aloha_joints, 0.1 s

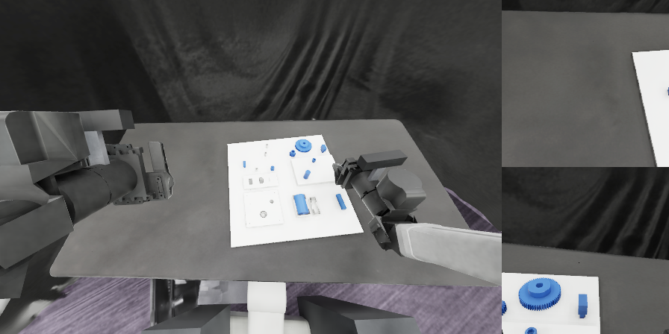R joints -1 102 33 57 -6 -1, 450 -242 70, 98 9 -20, 9 -100 0, 35. L joints -1 73 72 -42 -1 0, 340 247 221, 73 0 -68, 0 -100 0, 73. Camera 157 37 547, 54 1 -84, -4 -100 -4
[-0.014, 1.278, 1.264, -0.730, -0.010, -0.004, 0.99, -0.023, 1.781, 0.584, 1.003, -0.110, -0.024, 0.47]

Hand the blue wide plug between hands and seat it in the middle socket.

[-0.014, 1.278, 1.264, -0.730, -0.010, -0.004, 0.99, -0.010, 1.890, 0.705, 0.995, -0.098, -0.022, 0.42]
